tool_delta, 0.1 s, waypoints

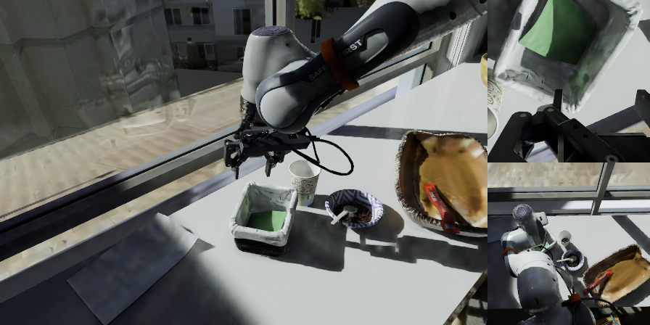R -7 476 643, -14 99 10, -97 -11 -22, 75. Camera 649, -3 56 83, 100 6 0

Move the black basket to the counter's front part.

R516484510493490453513
